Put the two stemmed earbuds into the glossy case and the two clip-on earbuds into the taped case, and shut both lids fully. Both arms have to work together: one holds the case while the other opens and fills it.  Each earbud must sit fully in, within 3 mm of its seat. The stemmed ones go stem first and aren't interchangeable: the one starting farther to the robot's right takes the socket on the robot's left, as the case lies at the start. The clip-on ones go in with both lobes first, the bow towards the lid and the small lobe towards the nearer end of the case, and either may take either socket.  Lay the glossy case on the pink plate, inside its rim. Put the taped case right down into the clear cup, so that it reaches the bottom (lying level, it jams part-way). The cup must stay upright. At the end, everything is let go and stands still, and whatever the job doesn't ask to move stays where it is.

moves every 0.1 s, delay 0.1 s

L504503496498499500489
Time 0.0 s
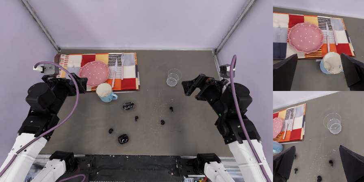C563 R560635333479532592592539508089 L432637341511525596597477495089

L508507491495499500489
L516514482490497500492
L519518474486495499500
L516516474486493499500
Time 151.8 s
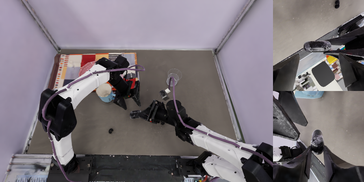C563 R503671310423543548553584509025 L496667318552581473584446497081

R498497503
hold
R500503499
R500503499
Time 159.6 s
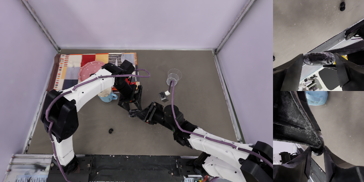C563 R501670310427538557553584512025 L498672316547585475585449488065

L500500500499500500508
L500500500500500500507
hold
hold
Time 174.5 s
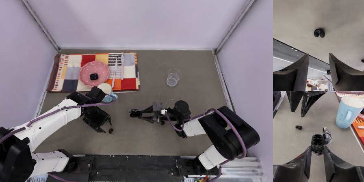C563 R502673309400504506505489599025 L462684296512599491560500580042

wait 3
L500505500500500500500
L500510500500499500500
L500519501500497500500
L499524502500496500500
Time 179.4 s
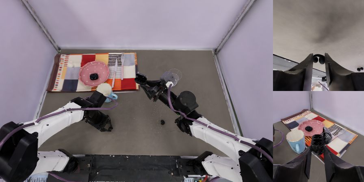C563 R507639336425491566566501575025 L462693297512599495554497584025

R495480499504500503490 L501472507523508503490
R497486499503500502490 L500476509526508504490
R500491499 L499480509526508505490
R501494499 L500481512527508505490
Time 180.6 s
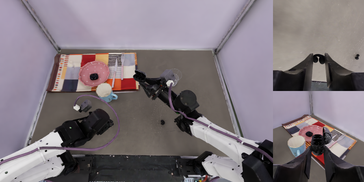C563 R505633336426486565566500575025 L465677302511580559576456547025

L509456526533508504490
L510453527533508504490
L510450527534508504490
L511447527534509503490
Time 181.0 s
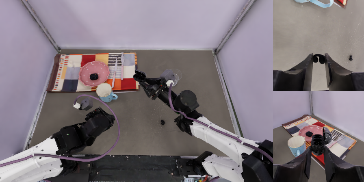C563 R505633336426486565566500575025 L468669307515563576581449527025

L512444527534509503490
L513440527534509502490
L515437526534509502490
L516435526535509502490
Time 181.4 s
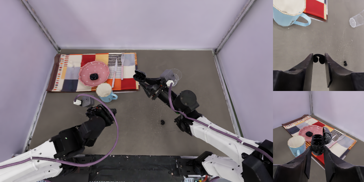C563 R505633336426486565566500575025 L471659313521542588585448505025

L517432525535509502490
L513443519527507500490
L512442519527506500490
L513441519527508500490
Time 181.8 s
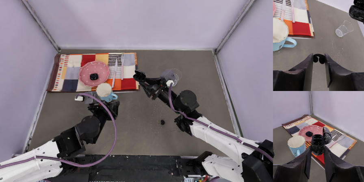C563 R505633336426486565566500575025 L476647319528520594586452485025

L512449515523507500490
L514446515525508501490
L516441515527510500490
L513448513523508499490
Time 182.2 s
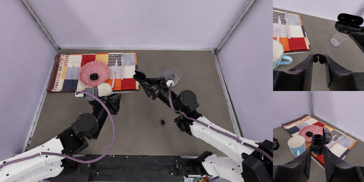C563 R505633336426486565566500575025 L479639324532505595587458473025

L518450516522508498490
L522450517520507497490
L520453516518506497490
L519455515515505496490
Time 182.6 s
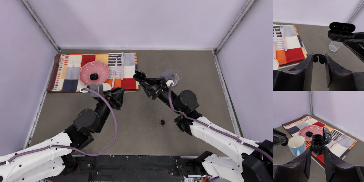C563 R505633336426486565566500575025 L483636329536496593586464465025

L516456512514504494490
L515460512512503494490
L514465512511503494490
L511466510510502495490
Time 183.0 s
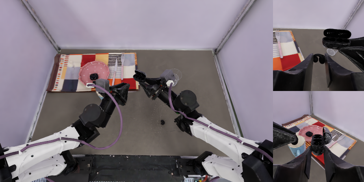C563 R505633336426486565566500575025 L488635334539492592586466461025

L509464508510502494490
L509464507510502494490
L508465507510502494490
L509467508509502495490
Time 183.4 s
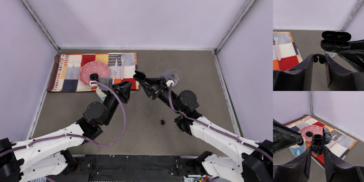C563 R505633336426486565566500575025 L491635336539491592585466460025

L508467507509502495490
L506465505509502495490
L504465503509502495490
L502466503509502495490
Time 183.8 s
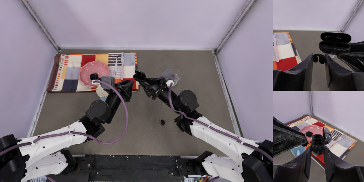C563 R505633336426486565566500575025 L492635337539491591585466460025

L502466503509502495490
L502466502509502495490
L503470501508502496490
L502479499506501497490
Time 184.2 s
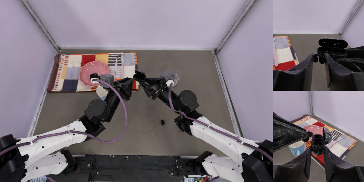C563 R505633336426486565566500575025 L493630338540486591584465458025

L500490499503500499490
L499496499
hold
hold
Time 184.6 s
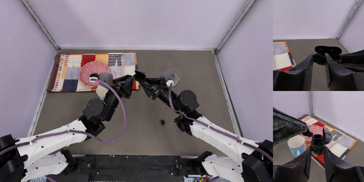C563 R505633336426486565566500575025 L493627338540482590583466456025

hold
L500499501
L501499502
L504499506498500498490
L507501510497500498490
L509504514496500498490
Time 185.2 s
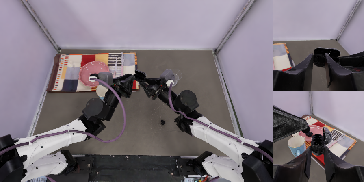C563 R505633336426486565566500575025 L493624339540480590583465456025

L511511517494500498490
L509516513494500500490
L507517510494501500490
L506516507494501500490
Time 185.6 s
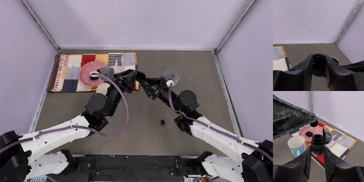C563 R505633336426486565566500575025 L495622342538479590582463456025

L505515506495501500490
L505516505495501501490
L504518504495501502490
L504518504495500502490
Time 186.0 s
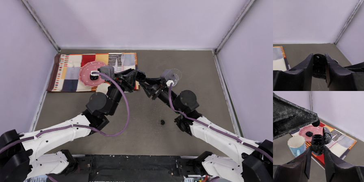C563 R505633336426486565566500575025 L496622343538479590581462456025

L505521503495500502490
L505523502495500502490
L506525501495500501490
L505525500496500501490
L504523500496500500490
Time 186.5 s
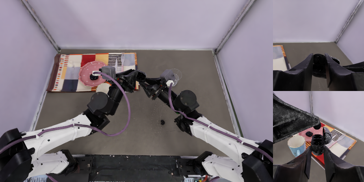C563 R505633336426486565566500575025 L497623343539480590582462456025

L503523499496500500490
L503523498496500501490
L502524498496500501490
L502524499495500502490
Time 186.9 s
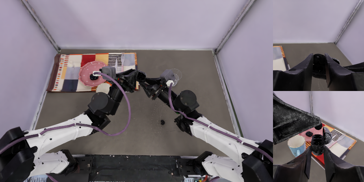C563 R505633336426486565566500575025 L497623343539479590581462456025

L502525499495500502490
L502524499495500502490
L502524499495500502490
L502521499495500502490
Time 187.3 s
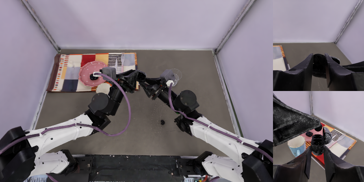C563 R505633336426486565566500575025 L497625343539480590581462456025

L501513499497500501490
L500504500
hold
hold
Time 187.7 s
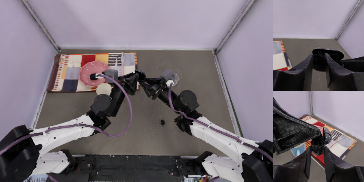C563 R505633336426486565566500575025 L498629343540483590582461457025

hold
L500501500500499500514
hold
hold
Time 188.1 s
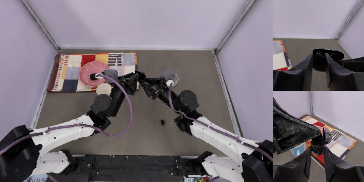C563 R505633336426486565566500575025 L498629343539483590582461457026

L500500500500500500491
L500499500500500500490
L500499500500500500492
hold
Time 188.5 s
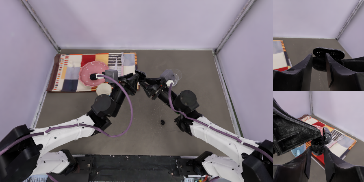C563 R505633336426486565566500575025 L498630343539484591582461458028

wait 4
L498495500
L496492501
L487486493
L478481485
R509500507500502500490 L477485476501504501516
R517500513500505500490 L479496472501507504516
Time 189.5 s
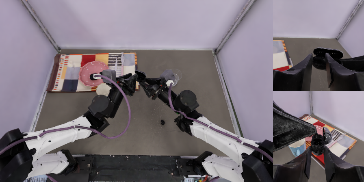C563 R505633336425487565566501575025 L495627340539483591582461458030

R525500519500508500490 L497520476500514510512
R529500522501510500490 L512538481499519515500
R521499516501507500490 L522546483499523518500
R512499509501504500490 L526547482500525519500
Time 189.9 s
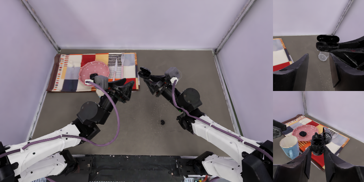C563 R512633341430487570571500570025 L492629333549485586578464449043

R505499504 L520533486501519514500
R504499502 L520531486502520514500
R504499502 L521530485503521513500
R503499502 L516524488503516511500
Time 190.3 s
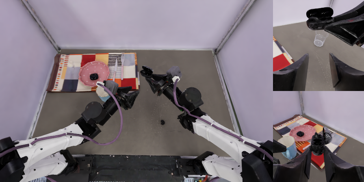C563 R513633342431487571572500569025 L497640329564493577573473437043

R502499502 L517529486504518512500
L518528484505520512500
L515521488505517509500
L516526487504518510500
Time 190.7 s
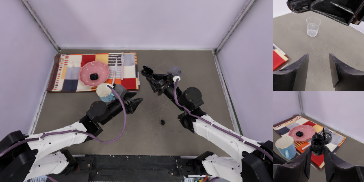C563 R514633342432487572573500569025 L503651325578503563562481424043

L517526486505520511500
L514518489505516508500
L516521488505518509500
L518520488506520509500
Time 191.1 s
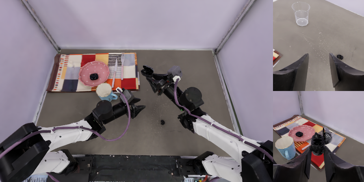C563 R514633342432486572573500569025 L507661321586512550551486415043

L523527486506524512500
L525531485505526513500
L526532484505526513500
L526533481504527514500
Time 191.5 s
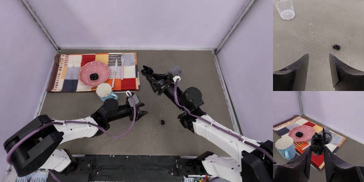C563 R514633343432486572573500569025 L513671317592522533535493407043

L524534480504527514500
L522532480503526513500
L517526482503522510500
L514523484502519509500
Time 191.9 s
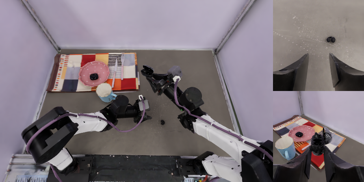C563 R514633343432486572573500569025 L519681313593533513515498401043

L512518486502516507500
L511514488502515506500
L509512490501513505500
L508510491501511504500
